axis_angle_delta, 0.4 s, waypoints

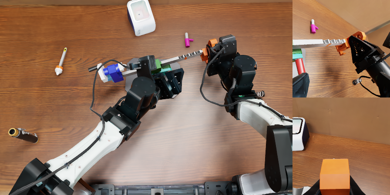R 467 -190 150, 92 23 -31, 25 -97 3, 21. L 349 -38 203, 71 -60 -36, -17 -65 74, 78. Camera 49 44 896, 31 -1 -95, -2 -100 0

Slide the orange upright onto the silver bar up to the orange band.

right position: 0.3 0.0 1.6; rotation: -0.04 -1.00 0.01 2.4; gripper: 0.0
left position: -1.6 0.4 -1.9; rotation: 0.67 -0.75 -0.02 2.4; gripper: 7.8
